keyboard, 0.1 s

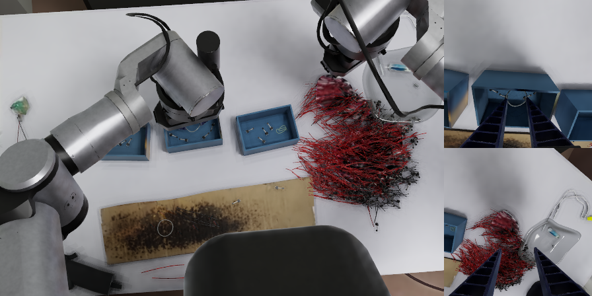R 238 989 348, 7 99 11, 81 -12 57, 50. L -57 1081 256, 0 100 0, 96 0 27, 31. Camera 1128, 0 98 19, 100 0 0

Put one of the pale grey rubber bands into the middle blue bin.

L> a1 f6 x31
